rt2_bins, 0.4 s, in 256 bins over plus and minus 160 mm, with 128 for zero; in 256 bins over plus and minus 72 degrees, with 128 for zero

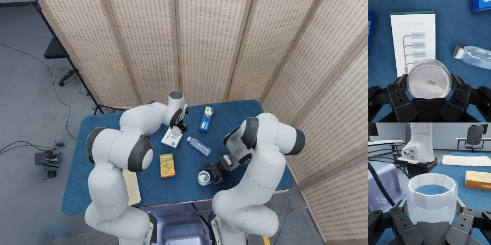R 232 -139 51, -42 88 -24, 90 43 -1, 70. L 529 11 136, -1 2 -100, -48 -88 -1, 68. Camera -106 -13 1163, 56 -2 -83, -4 -100 -1

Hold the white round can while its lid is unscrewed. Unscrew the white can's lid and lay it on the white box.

0 123 157 117 128 128 131 165 142 142 99 128 128 118 172
